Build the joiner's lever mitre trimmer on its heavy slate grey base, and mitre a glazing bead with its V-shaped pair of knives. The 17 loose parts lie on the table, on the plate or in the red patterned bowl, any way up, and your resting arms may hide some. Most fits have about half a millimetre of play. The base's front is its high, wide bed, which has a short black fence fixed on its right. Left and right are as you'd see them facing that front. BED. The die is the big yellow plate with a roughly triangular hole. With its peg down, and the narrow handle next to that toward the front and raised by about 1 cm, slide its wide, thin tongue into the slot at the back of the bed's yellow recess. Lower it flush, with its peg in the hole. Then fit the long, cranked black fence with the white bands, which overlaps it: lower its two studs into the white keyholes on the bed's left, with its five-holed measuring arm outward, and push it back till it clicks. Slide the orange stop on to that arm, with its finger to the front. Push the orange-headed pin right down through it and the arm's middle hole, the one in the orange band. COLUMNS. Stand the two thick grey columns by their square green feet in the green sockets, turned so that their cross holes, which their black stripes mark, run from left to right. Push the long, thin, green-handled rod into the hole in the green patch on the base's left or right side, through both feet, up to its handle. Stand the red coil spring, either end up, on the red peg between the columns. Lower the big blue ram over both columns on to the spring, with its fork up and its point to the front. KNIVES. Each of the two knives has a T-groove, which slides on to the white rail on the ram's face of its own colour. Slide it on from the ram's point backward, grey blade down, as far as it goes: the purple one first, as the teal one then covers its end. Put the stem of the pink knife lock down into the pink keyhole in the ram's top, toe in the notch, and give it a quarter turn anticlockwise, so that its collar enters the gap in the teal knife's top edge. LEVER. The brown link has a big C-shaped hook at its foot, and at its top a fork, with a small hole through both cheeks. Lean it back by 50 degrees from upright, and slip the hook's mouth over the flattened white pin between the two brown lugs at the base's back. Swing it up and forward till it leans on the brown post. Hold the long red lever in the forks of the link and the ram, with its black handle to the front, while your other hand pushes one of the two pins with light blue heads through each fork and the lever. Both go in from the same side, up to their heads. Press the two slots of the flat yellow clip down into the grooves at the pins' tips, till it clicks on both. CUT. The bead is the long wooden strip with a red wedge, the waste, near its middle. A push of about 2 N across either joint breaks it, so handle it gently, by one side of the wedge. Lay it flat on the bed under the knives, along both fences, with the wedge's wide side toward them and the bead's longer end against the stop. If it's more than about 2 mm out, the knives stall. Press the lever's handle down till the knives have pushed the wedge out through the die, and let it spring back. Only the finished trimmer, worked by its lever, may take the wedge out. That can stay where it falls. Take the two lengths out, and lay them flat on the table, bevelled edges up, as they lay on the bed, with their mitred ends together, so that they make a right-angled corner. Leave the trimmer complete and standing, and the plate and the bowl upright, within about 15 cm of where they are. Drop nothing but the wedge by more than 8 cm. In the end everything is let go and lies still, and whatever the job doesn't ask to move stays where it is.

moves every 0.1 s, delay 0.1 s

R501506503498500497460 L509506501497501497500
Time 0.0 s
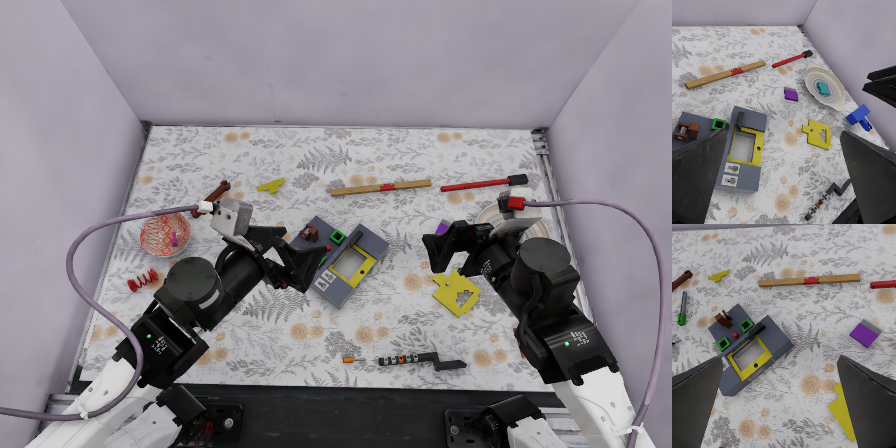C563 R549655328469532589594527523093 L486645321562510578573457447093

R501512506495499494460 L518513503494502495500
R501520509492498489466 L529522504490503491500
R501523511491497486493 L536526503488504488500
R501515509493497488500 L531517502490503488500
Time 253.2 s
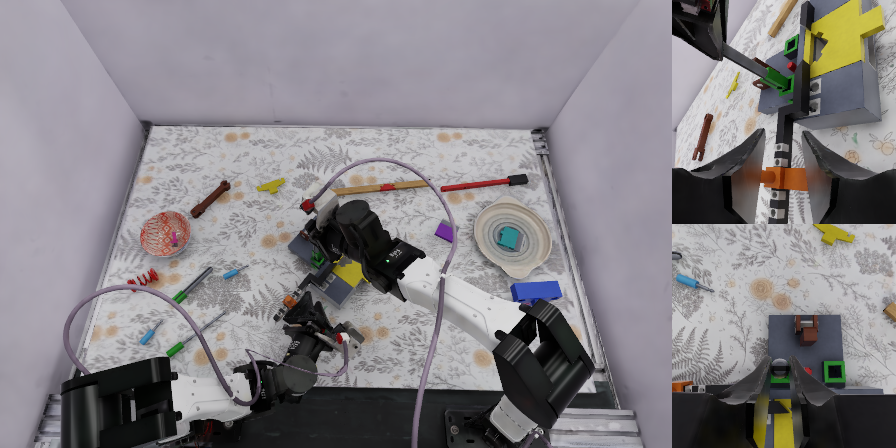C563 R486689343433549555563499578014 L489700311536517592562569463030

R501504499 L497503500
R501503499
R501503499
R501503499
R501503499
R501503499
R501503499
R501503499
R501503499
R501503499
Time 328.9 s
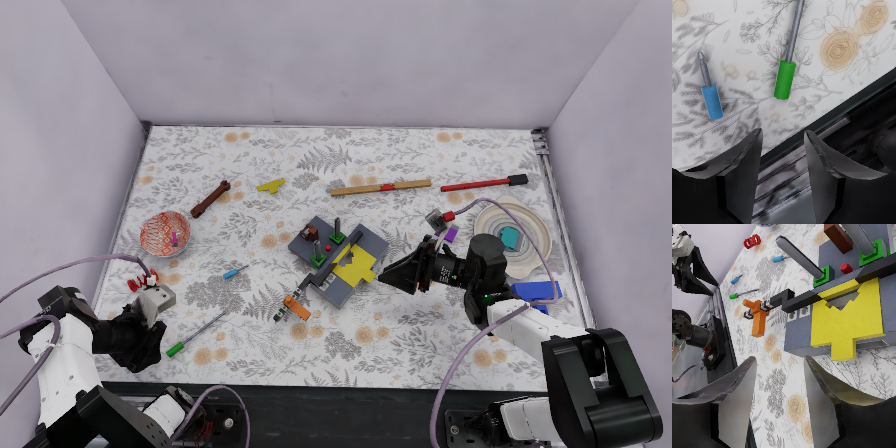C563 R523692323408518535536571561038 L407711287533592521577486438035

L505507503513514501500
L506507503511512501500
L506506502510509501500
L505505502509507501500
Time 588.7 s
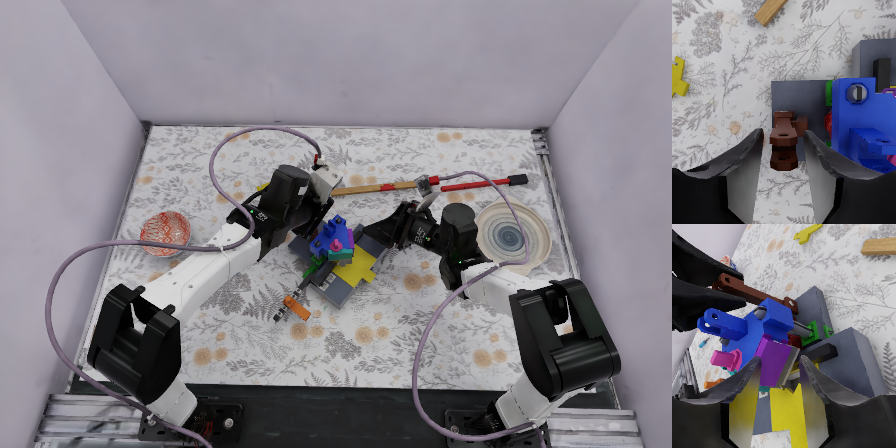C563 R518695350420523556553570547031 L486695357538571560576513437034

R518510499503495484500 L489480485
R518507501505494484500 L488479484
R518506503506493482500 L488482482
R519507504507493481500 L487487482
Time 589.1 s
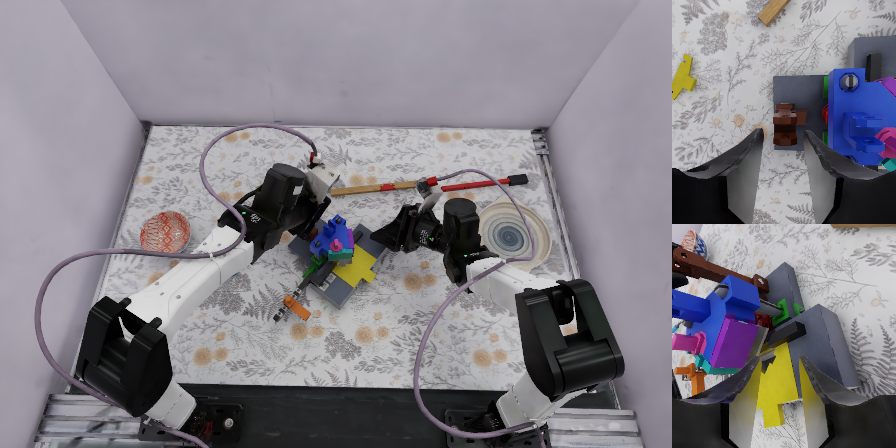C563 R523701350423536553562564546031 L485689355539569561576513437034

R519507506507493481500 L487493482498499500500
R519508506507493481500 L487495483497498499500
R520509508506494481500 L487499486497497497500
R520509509506494481500 L488500489497496496500
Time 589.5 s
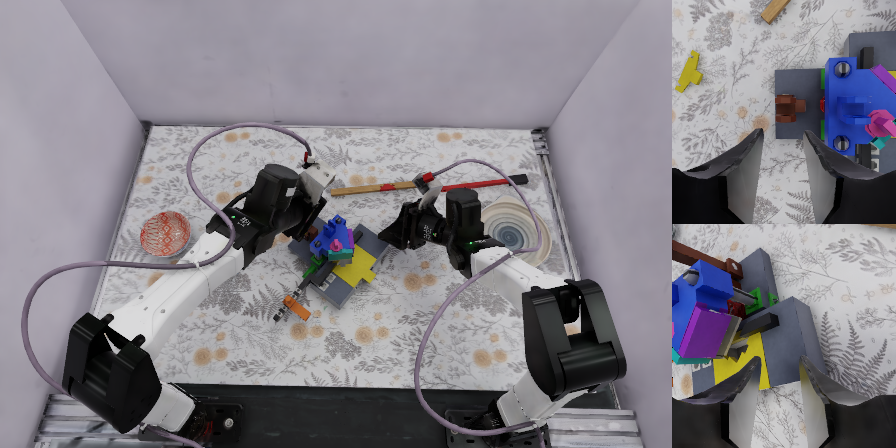C563 R527703352427545551568551552031 L483684352539568562576514437034

R521511510505494481500 L489502491497495493500
R522514509504494481500 L491502492497495491500
R522517509503494481500 L492500493497494488500
R522516508503494481500 L494496496499494486500
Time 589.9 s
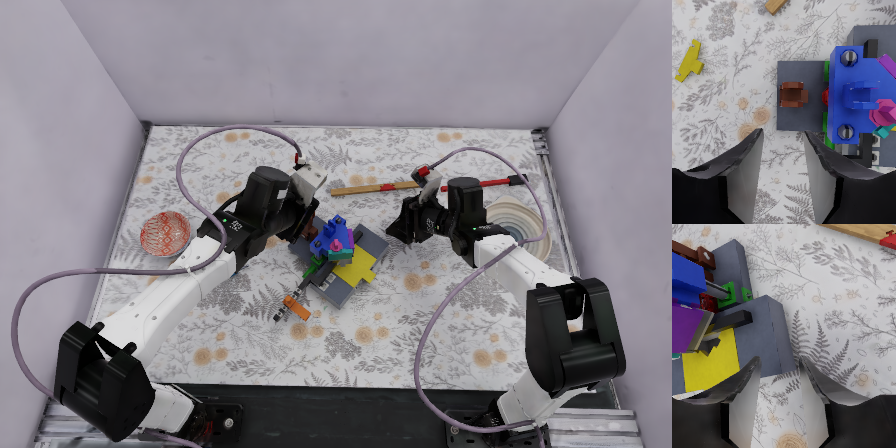C563 R532704356432554550572537558031 L480684350539568562579510439034

R522514509503493481500 L495493497499493484500
R523512510503493481500 L496492497500493482500
R524512511504492481500 L496491496500493481500
R526512511503492480500 L495491495500493480500
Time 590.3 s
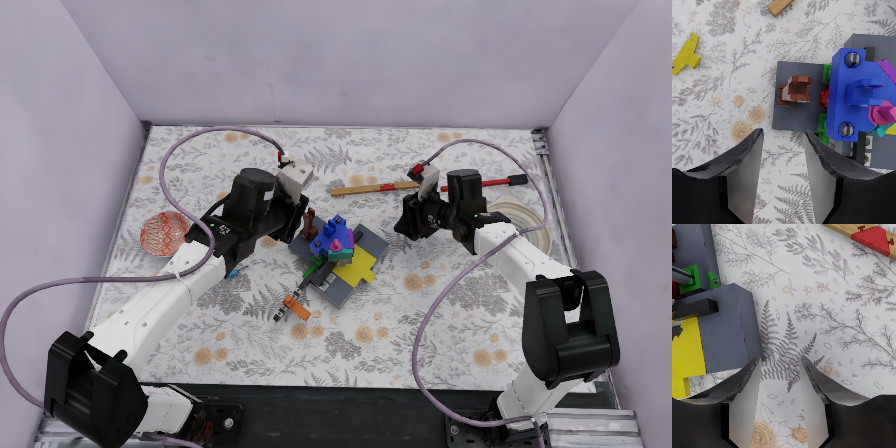C563 R537706359439563548574524563031 L477683350542565564583501444034

R529513511503490478500 L496490495500494480500
R531512513503489477500 L496489496500494479500
R535511514504487475500 L496488495500494478500
R537511514503486474500 L496488494499494478500
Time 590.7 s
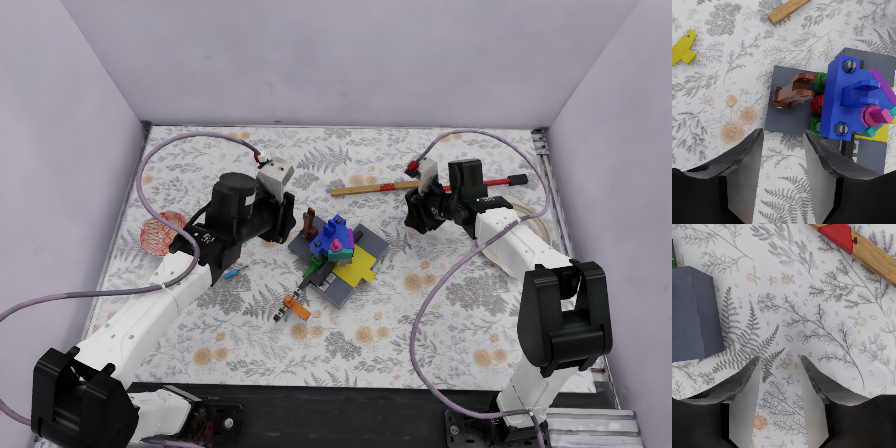C563 R544708364448571547572507569031 L474681349547558567586488450034

R538510514502485473500 L495487492500495477500
R538510514501484473500 L495485492500495476500
R539509513501483474500 L494485489500495474500
R541509512500483474500 L494483488500495472500
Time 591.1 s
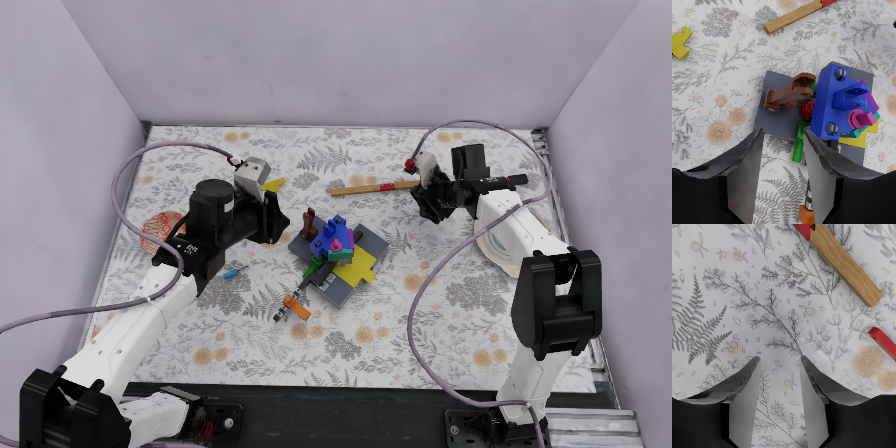C563 R553709371460580544562488577031 L471678348552550570586472456034

R542509511499482474500 L493482485500496471500
R542508513499482474500 L493481484500497470500
R543507513498481475500 L494481483501498472500
R544507513497480475500 L496482483501500474500
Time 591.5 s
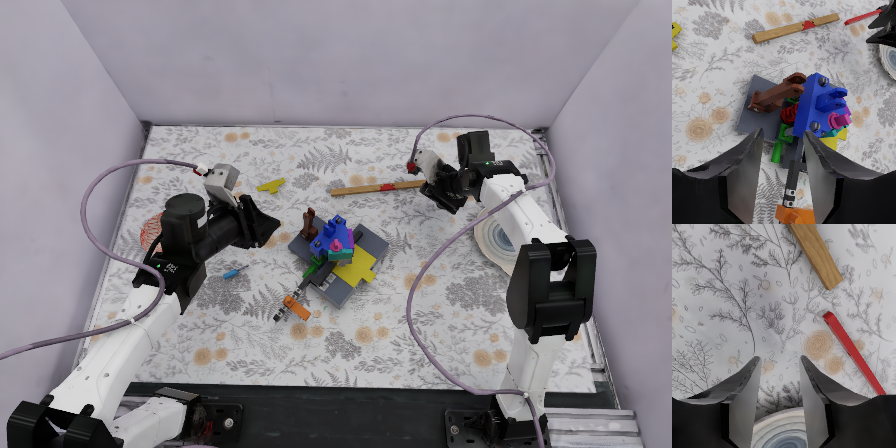C563 R564710377473587541546474585031 L467675345557538573580453463034

R546508514497480475500 L498485483501501477500
R547508514496480475500 L499486485501502480500
R547510514495480476500 L499490486500502483500
R547509514495480477500 L500492486500502486500
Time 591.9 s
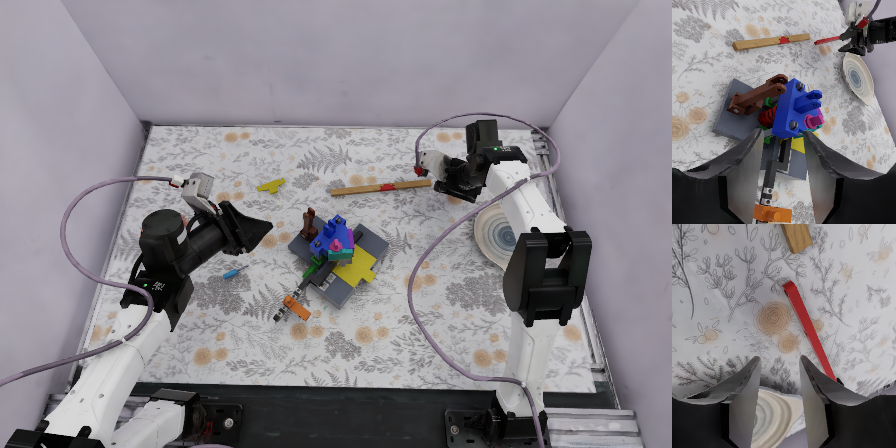C563 R577711384486591538525466591031 L464671341561526575570438464034

R546510513495482480500 L500494487500502488500
R542510509495483482500 L500496488499502490500
R530508504495487487500 L500498491499502492500
R524508502495489489500 L500500494499502494500
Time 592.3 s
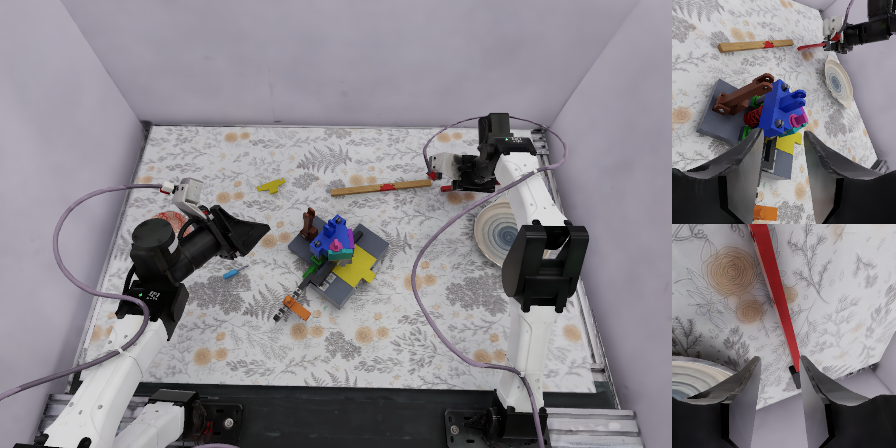C563 R590712390497593536506464593031 L464668339564520575564432463034

R520507502496491491500 L501502494499502495500
R518507503496492493500 L500503495499501496500
R518508501496493494500 L500504495499501497500
R518508500496494495500 L500504496
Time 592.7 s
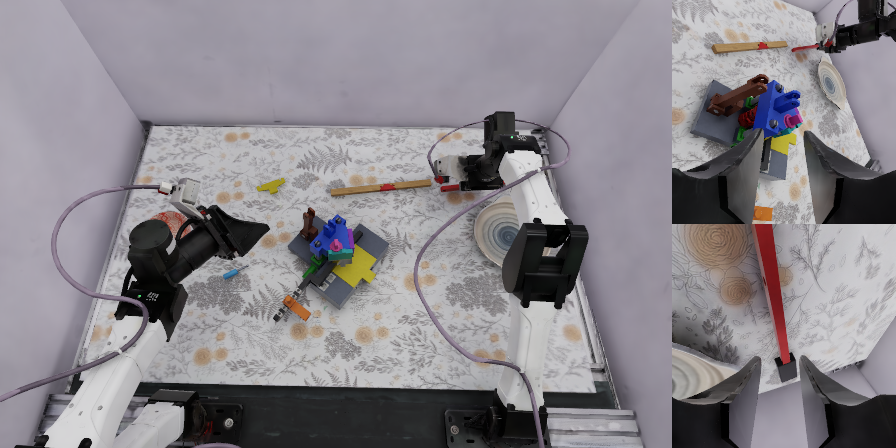C563 R595713392501594535496465594031 L464668338565518574562431463034

R515507499496495495500 L500503496
R512506499496496496500 L500501498
R511507499497496496500
R511507498496496496500
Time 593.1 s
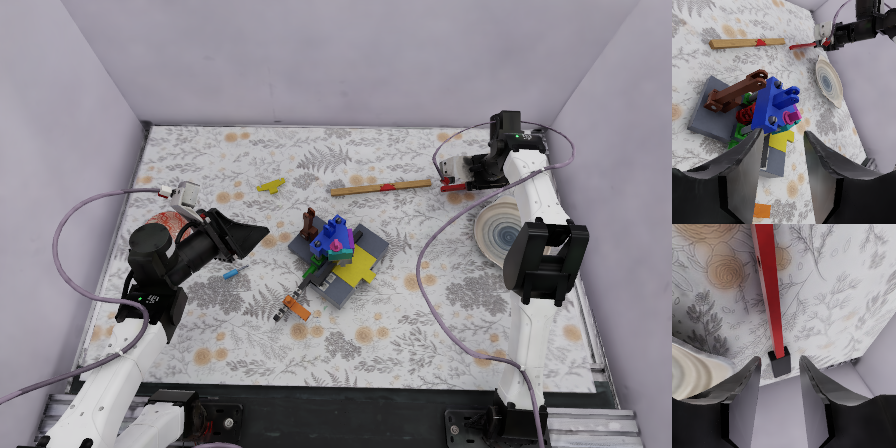C563 R598714393503594535492465593031 L464668337565518574560429463034

R512508498496496496500
R510508497496497497500
R508508496496498498500
R505507494496498499500
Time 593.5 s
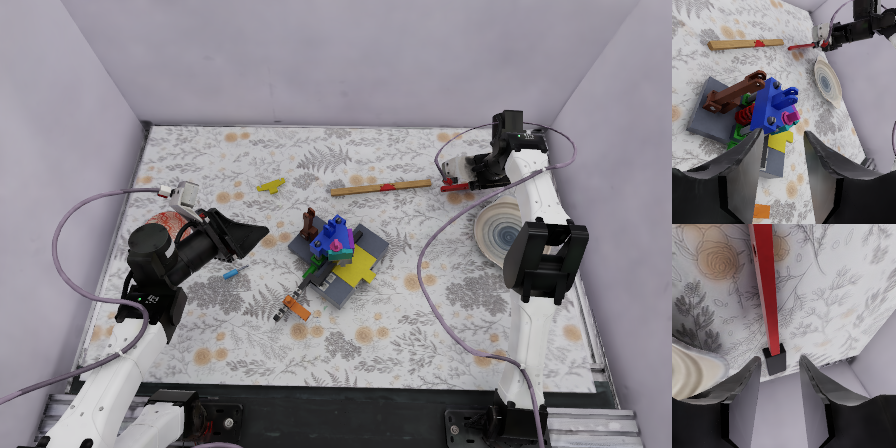C563 R600714394504594535489466593031 L464668337566517573560429463034

R504505495497499499500
R504506495497499499500
R503506495497499499500
R503506495497499499500
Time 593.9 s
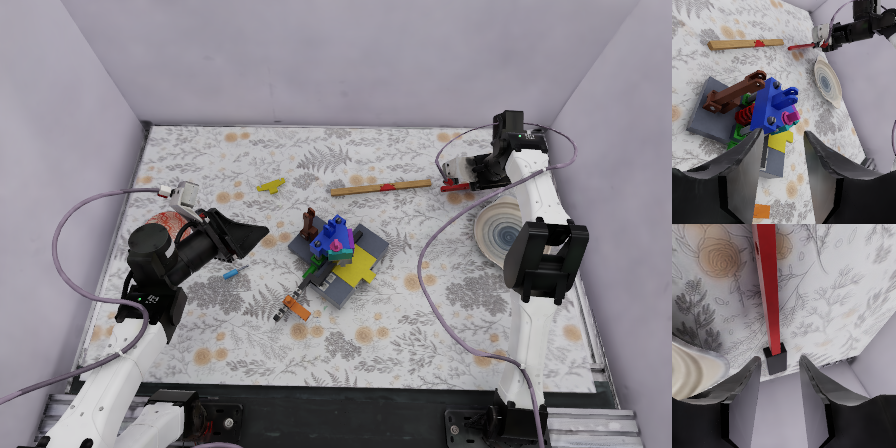C563 R601714394504594535488466593031 L464668337566517573560429463034

R503505495497499499500
R501505496
R500504497
R500502499
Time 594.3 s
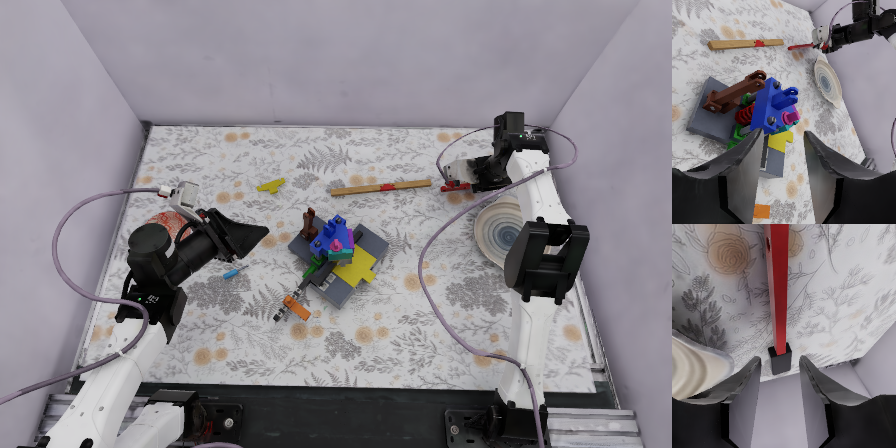C563 R602715393505594532487468594031 L464668337566517573560429463034

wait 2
R500503501
R500507503
R500510504
R501511505500501501500
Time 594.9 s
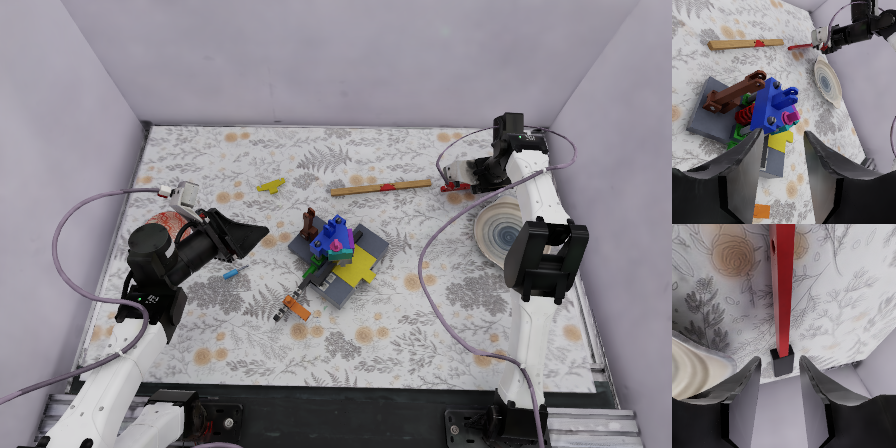C563 R602717393505595531487470594031 L464668337566517573560429463034

R501510507
R501507510503501501500
R501502510504501501500
R501500511505500501500
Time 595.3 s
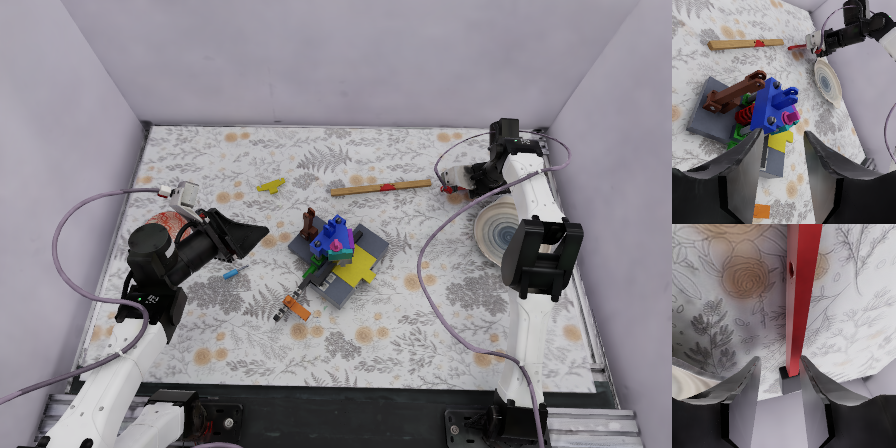C563 R602722392505596528487473595031 L464668337566517573560429463034

R501500512505500501500
R501501512505500501500
R501504511504500500500
R500504511504500500500
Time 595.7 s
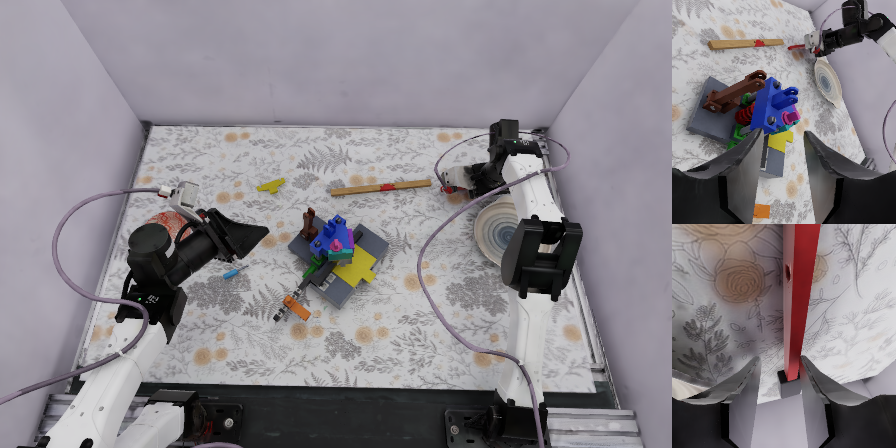C563 R602723393505596529487472595031 L464668337566517573560429463034

R500503510503500501500
R500503509
R500499508503500501500
R499499506
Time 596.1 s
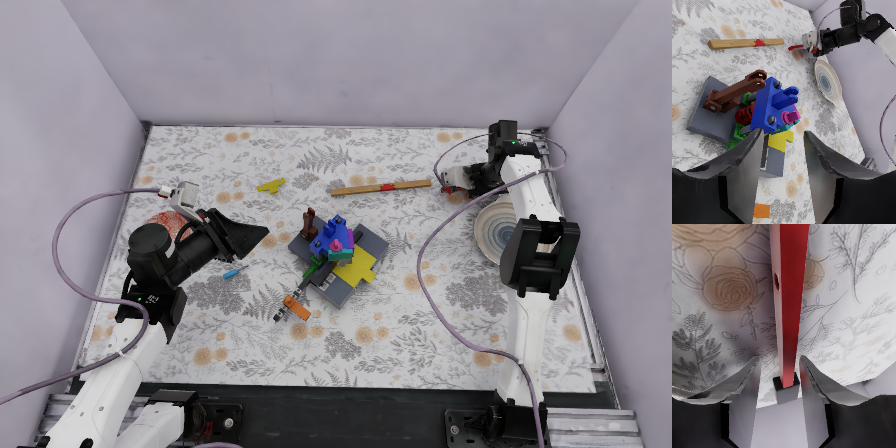C563 R602725395505595530487471595031 L464668337566517573560429463034

R499499505
R499499505
R499499505
R499499505
R499499505
R499499503
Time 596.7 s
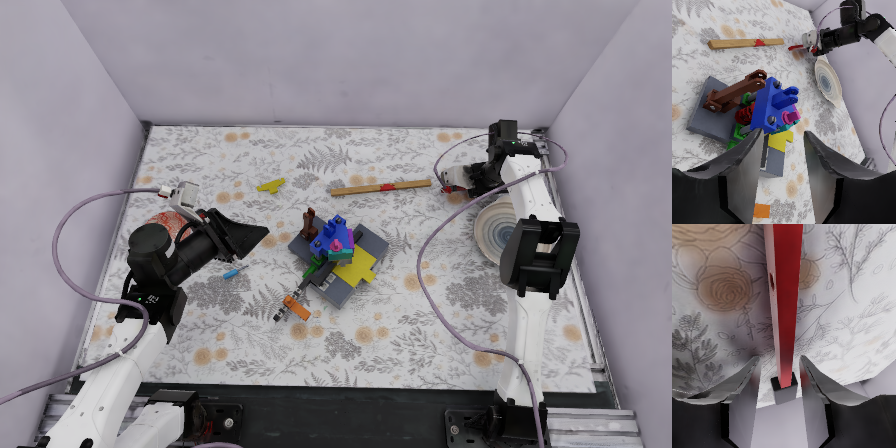C563 R602725395505595531487470595031 L464668337566517573560429463034

R499499502
hold
hold
hold
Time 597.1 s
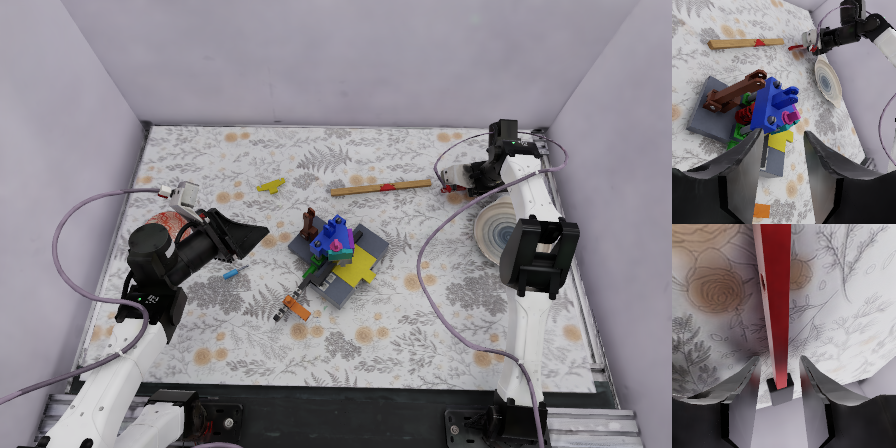C563 R602725396504595532487469594031 L464668337566517573560429463034

R500500499500501500470
R500499499500500500470
R500500499500500500480
R500500499500500500489
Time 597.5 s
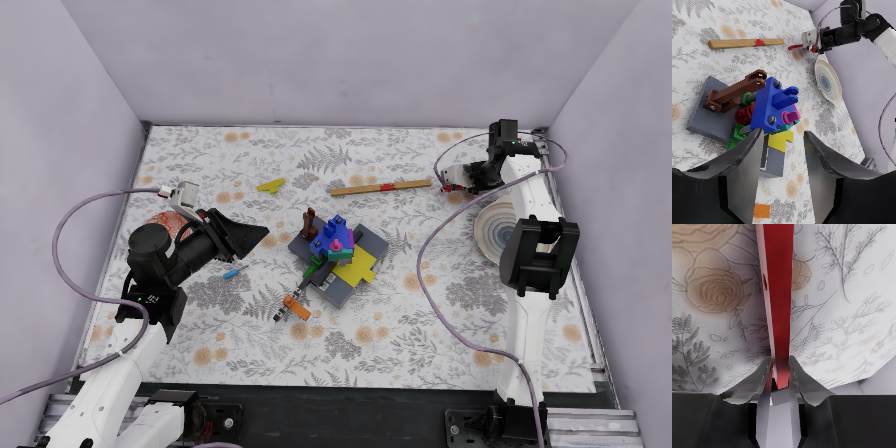C563 R602725396504595532487469594012 L464668337566517573560429463034

R500500499500500500489
R500500499500500500489
hold
hold
R500500498
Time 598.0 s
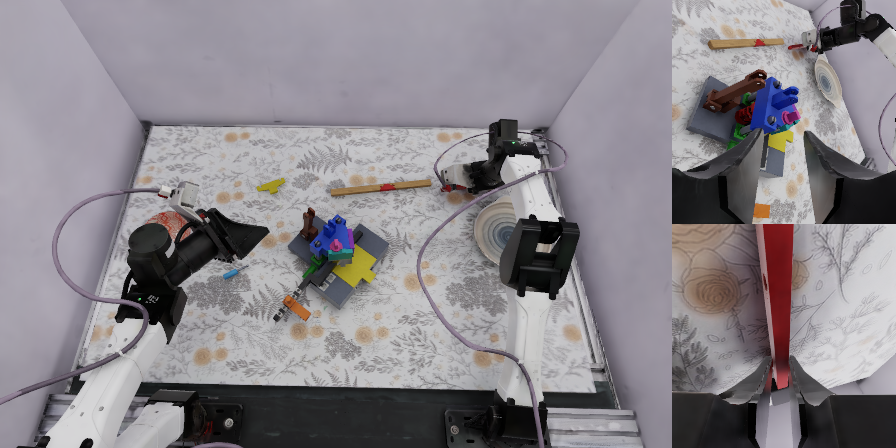C563 R602725397504594533487468594012 L464668337566517573560429463034

R500500497
R500500497
R500500497
R500500497
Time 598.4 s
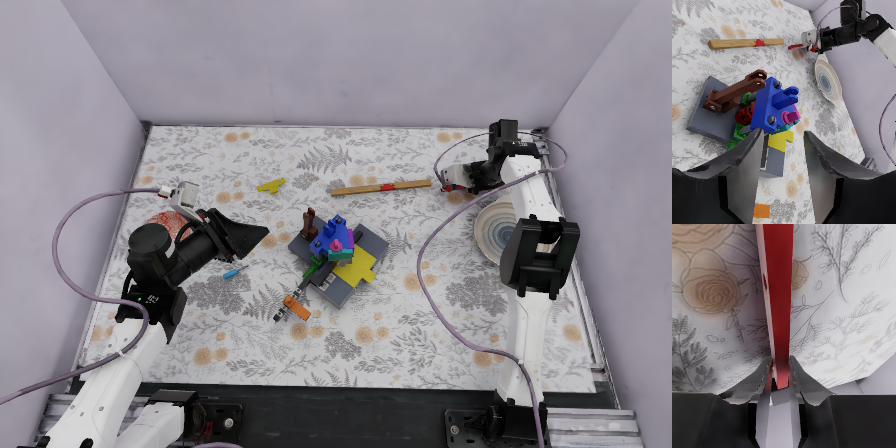C563 R602725397504594533487468594012 L464668337566517573560429463034

R500500497
R500500497
R500500497
R500500497
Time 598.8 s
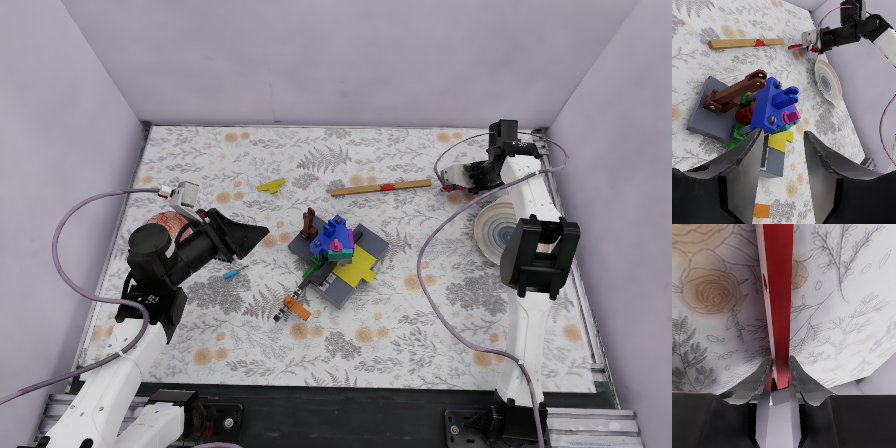C563 R602724397504594533487467594012 L464668337566517573560429463034

R500500498
R500500498
R500500498
R500500498
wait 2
R500497500
R500495500
R500492500
R500489501
R500487503
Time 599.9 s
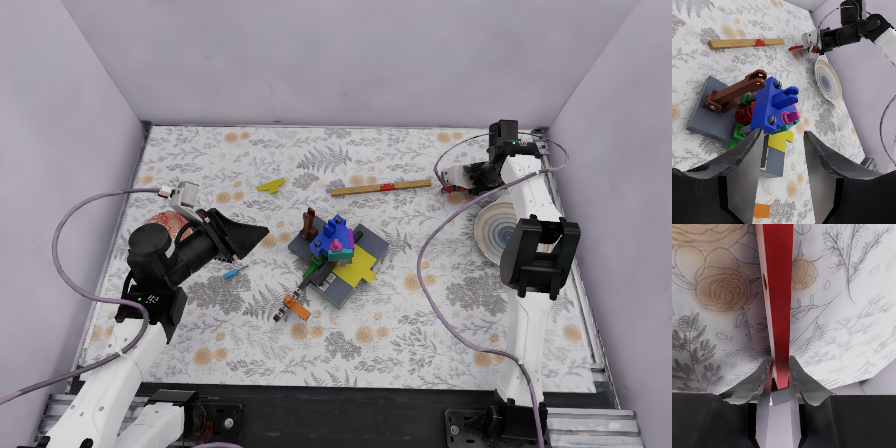C563 R602725395504595530487470595012 L464668337566517573560429463034

R500485506504500500490
R500482507504500500490
R500479507505500500490
R500476507505500500490
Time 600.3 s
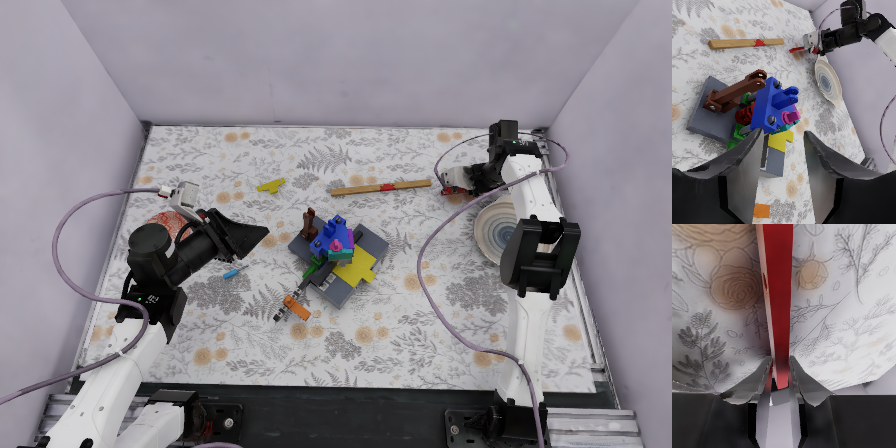C563 R602724393504596528487473595012 L464668337566517573560429463034

R501474509506500500490
R501472509506500500490
R501469510507500500490
R501470512508500499490
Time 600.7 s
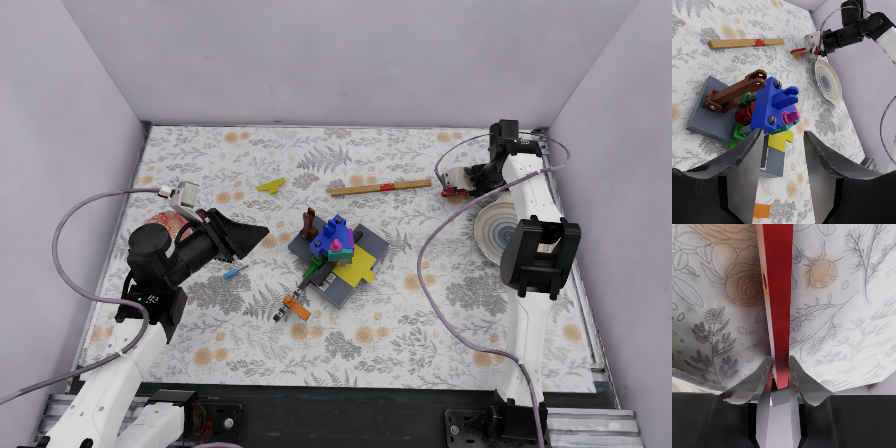C563 R602724392503597526487475596012 L464668337566517573560429463034

R501472513508500499490
R500472514509500499490
R501472515509500499490
R501473516509500499490
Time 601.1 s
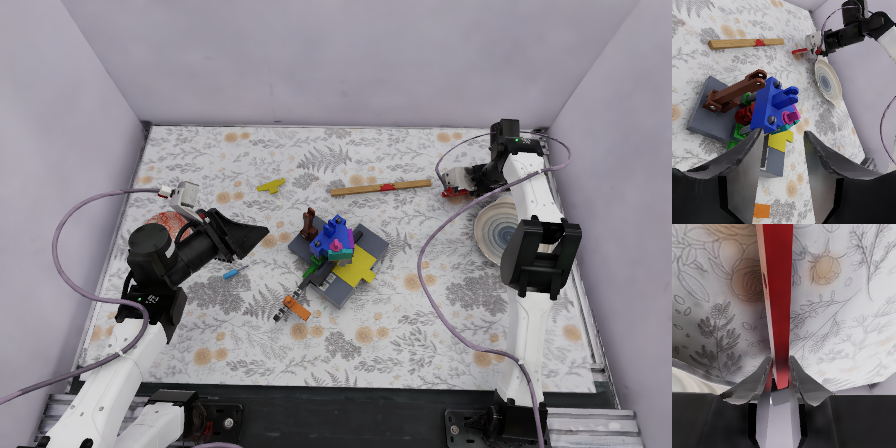C563 R602723391503597525487476596012 L464668337566517573560429463034

R501473516509500499490
R500475514509500499490
R500483509506500499490
R500489506504500499490
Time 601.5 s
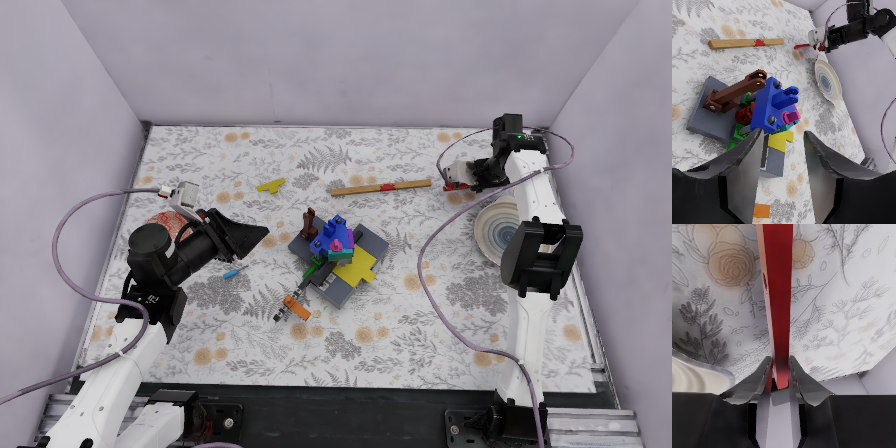C563 R602719394504595530487471595012 L464668337566517573560429463034

R500495504
R500501502
R500502502
R500502501
